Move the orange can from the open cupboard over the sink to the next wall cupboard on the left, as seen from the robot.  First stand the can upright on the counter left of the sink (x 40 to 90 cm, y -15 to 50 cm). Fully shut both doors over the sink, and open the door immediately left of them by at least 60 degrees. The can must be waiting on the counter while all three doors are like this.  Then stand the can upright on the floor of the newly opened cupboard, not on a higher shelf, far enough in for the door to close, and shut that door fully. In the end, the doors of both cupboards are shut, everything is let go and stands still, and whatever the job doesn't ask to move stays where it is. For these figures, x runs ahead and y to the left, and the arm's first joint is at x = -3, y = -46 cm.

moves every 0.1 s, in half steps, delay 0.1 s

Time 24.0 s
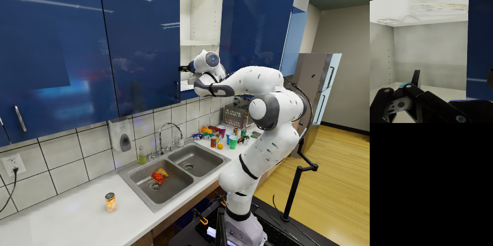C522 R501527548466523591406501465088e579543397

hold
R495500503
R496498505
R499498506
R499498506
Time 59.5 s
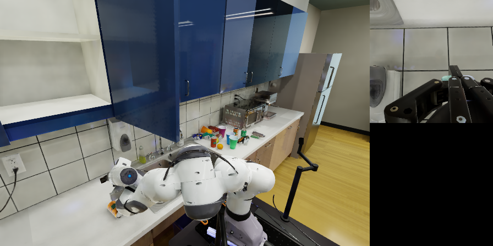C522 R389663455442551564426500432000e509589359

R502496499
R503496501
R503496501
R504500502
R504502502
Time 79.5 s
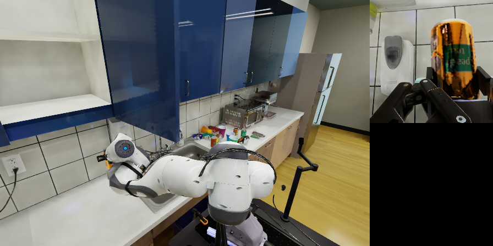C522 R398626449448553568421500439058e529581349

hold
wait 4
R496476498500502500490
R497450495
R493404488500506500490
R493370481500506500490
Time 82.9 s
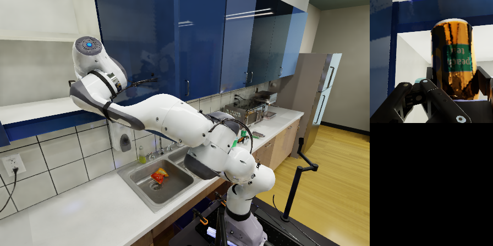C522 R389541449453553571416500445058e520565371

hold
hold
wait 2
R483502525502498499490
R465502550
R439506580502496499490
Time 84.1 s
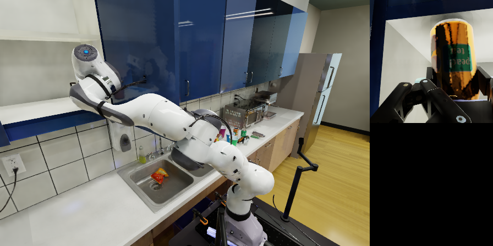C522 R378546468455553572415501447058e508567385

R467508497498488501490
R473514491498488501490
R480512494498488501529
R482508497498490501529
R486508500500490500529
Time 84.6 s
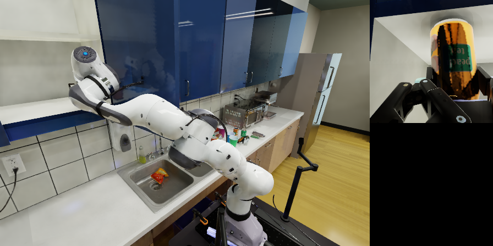C522 R375547470454553571416500445062e506568388

R488510500500492500522
R488512500497492499513
R490514499497492499500
R491514501497494499500
R494512501
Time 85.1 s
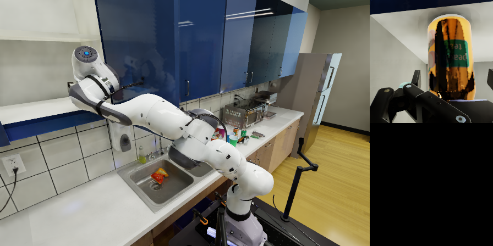C522 R374546469452553570417500444088e506568388

R496510500
R497508499
R497504499
R500502500
hold
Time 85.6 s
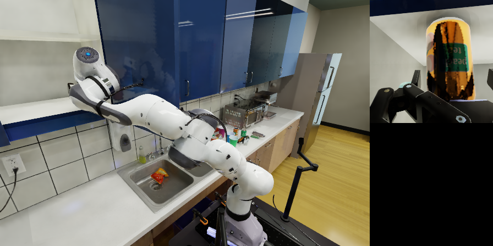C522 R373548469451553569419500442088e506568388

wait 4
R517494478
R534490456
R566482417502498499500
R591476389
R614476373502496499500
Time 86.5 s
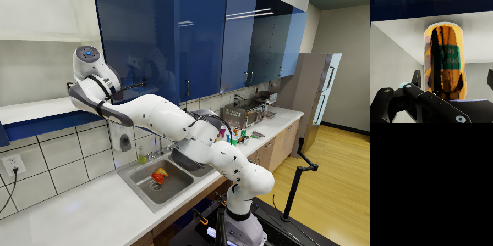C522 R376546465450553569419499442088e509567384

R629480370502496499500
R639486378502494499500
R644490387503494498500
R647492395506494499500
R649492398506494499500
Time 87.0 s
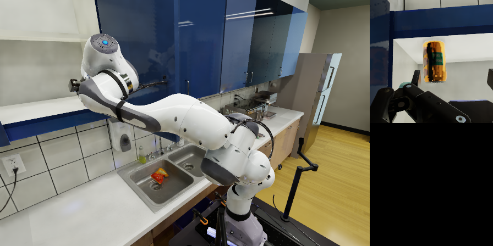C522 R398538435444552564424497435088e534564362

R652490401508494497500
R655490401508494497500
R659488404508492497500
R661488407506492499500
R665488409506490499500
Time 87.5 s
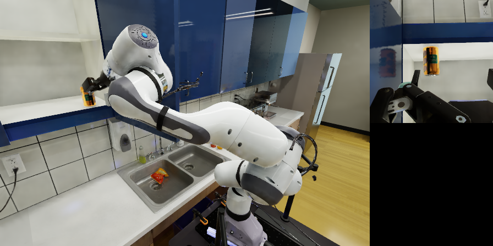C522 R423533413437549560430498428088e560569350

R665490414503490498500
R669490419503488498500
R670490425503486498500
R673488437504484500460
R677488447504482500460
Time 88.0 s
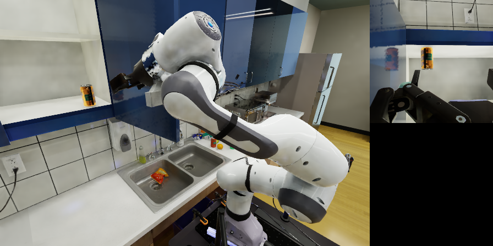C522 R452527394429547553439498421086e585578346

R679488466503478498460
R680490482503476498460
R671492509502476499460
R661494532502476499460
R646498560502474496460
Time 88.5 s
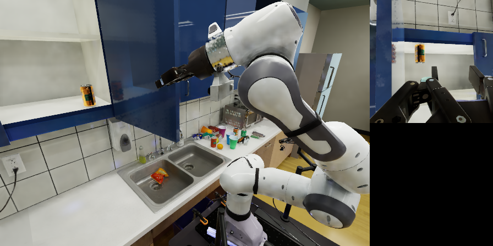C522 R484520386419543541454498411041e608589352

R632502580502474496463
R600506593502474496473
R575512597503474498483e574506586
R536516600503474498492e562496584
R508518601504474500500
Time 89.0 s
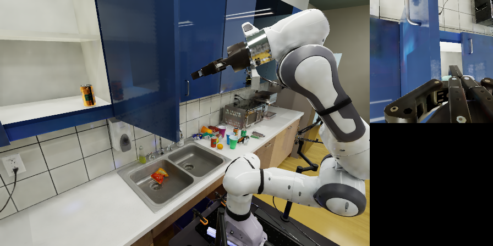C522 R505517399412540524472497404000e623593364

R473518604506474501500
R446520607505474504500
R421520601504476502500
R404522592504476502500
R393522581503478501500
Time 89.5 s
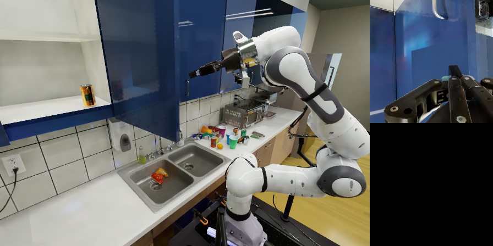C522 R501519417407535510489498401000e630590378

R387520572501478502500
R384518567501480502500
R382516564500482504500
R380516561500482504500
R379518556500482504500
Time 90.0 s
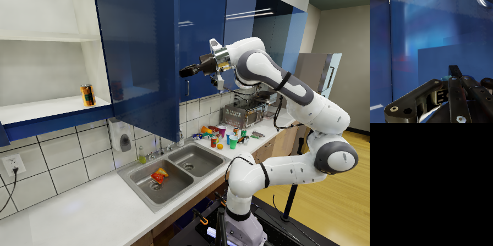C522 R483522431405531499501499400000e628578392

R389518548501484502500
R398514540501486502500e449430565
R429508523502490499500
R458498512502494499500
R479490504
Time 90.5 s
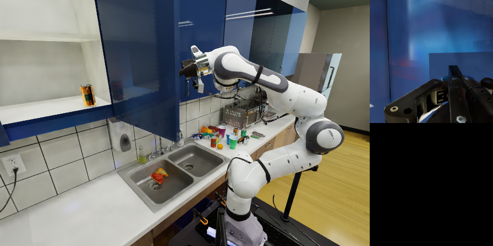C522 R466526440404528492508499400000e622567403

R489488497
R491490496
R489494497
R489496497
R489498497
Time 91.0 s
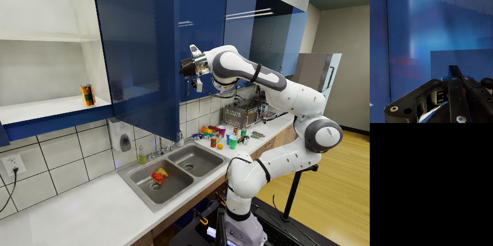C522 R465525440404528492508500400000e621566403

R492500498
hold
hold
R504502500
R506502499
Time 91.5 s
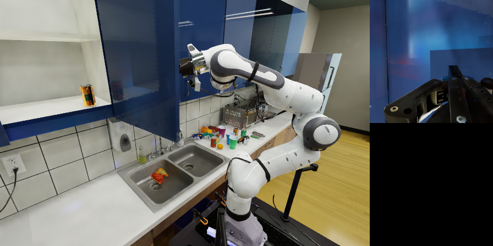C522 R463524440405529491509500400000e620564404

R504502500
R504502500
R504502500
R504502500
R504502500
R504502500
R504502500
hold
R488504484500506500500
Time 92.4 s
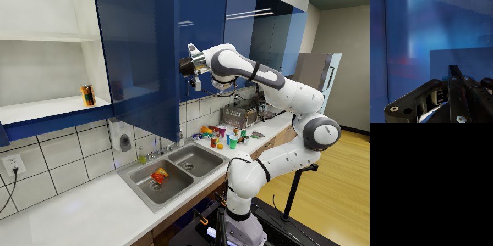C522 R464524440405529491510500400000e620564404

R473504467501512502500
R457504449499520503500
R442504442499528506500
R422508438499536506500
R404508428497538507500
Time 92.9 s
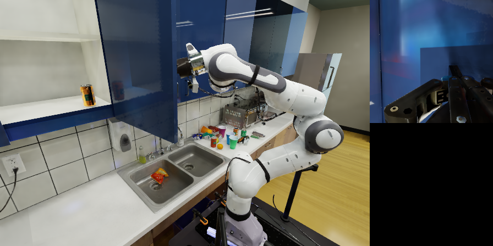C522 R461524434404528495506501400000e619564400

R389508428497538507500
R381508433497538507500
R374506444497536507500
R371498455498534508500
R366490466498532508500
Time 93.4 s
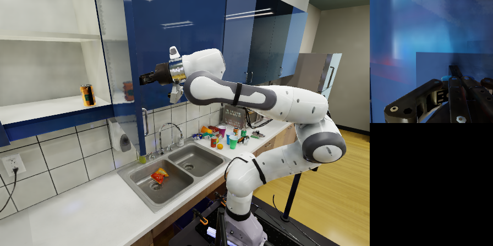C522 R442526418405524517483501401000e605560381

R363486472499530510500
R358484480499528510500
R356482484500526512500
R355482494502522511500
R354480499502520511500
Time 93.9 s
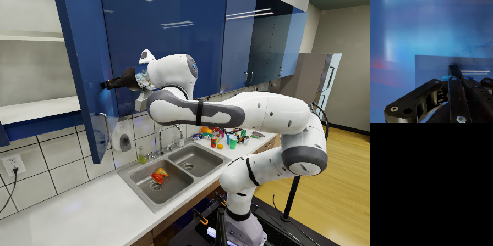C522 R423527412408522532467501406000e585557367

R353480509499516510500
R352478516499514510500
R354478527500512512500
R357476535500510512500
R360478544500506512500
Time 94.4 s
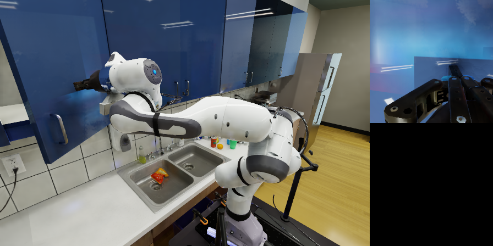C522 R397528415412519544455502411000e557558361

R364478549500504512500
R373476558499502510500
R379476563499500510500
R399474558499498510500
R417474549499496510500
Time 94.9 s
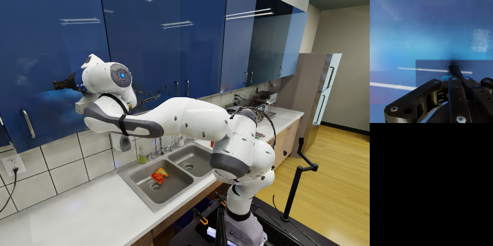C522 R375528426414516549451502413000e534559367

R438474536499496510500
R450476522498494508500
R465480505500494507500
R475482494499494506500
R483484492499496506500
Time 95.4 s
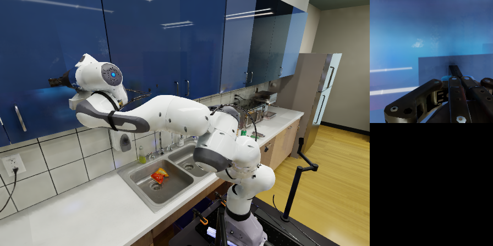C522 R367527434414514549450501413000e524560375

R486488490499496506500
R488492491
R489494493
R491494496
R494494499
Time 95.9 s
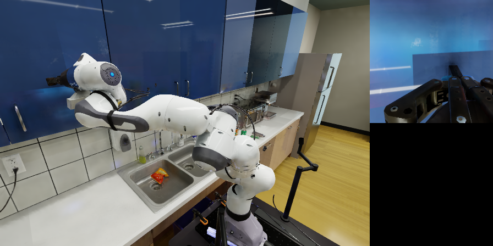C522 R365526432413513548452501413000e523560376

R498496501
hold
hold
hold
hold
